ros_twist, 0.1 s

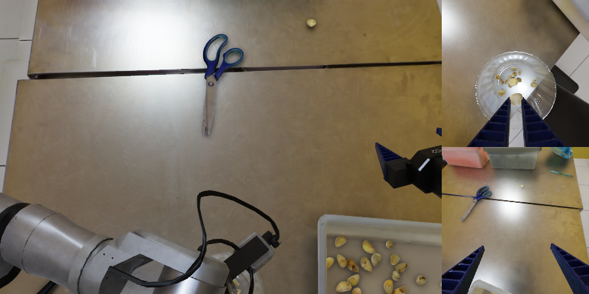R 432 -312 231, 75 23 -61, 26 -96 -4, 103. L 223 -25 95, 17 -21 -96, -77 -64 0, 18. Camera 145 -7 864, 40 -2 -92, -1 -100 2

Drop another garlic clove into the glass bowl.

right_twist: {linear: {x: 0.000, y: 0.000, z: 0.000}, angular: {x: 0.00, y: 0.00, z: 0.00}}
right_gripper: {position: 0.103}
left_twist: {linear: {x: -0.008, y: -0.004, z: -0.115}, angular: {x: 0.00, y: 0.00, z: 0.00}}
left_gripper: {position: 0.011}
